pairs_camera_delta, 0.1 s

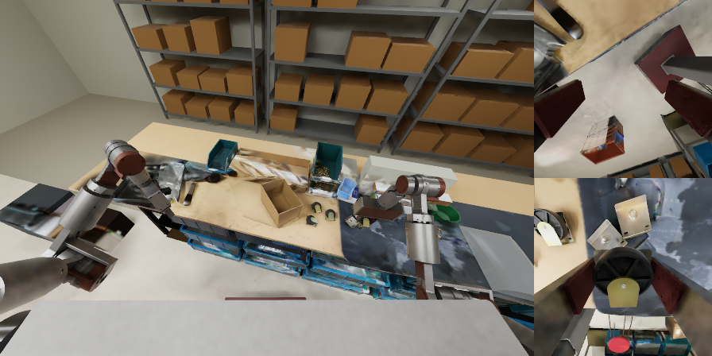R 442 189 813, 3 56 83, 98 14 -13, 51. L -414 122 735, 4 67 74, 72 49 -48, 84. Base. Camera 830, 1 -67 -74

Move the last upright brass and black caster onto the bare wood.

R: position x=-87 y=+13 z=+31 rotation rx=+0.9 ry=+0.2 rz=+0.0 grip=-41 | base forward=+0 left=+0 turn_left=-0.1
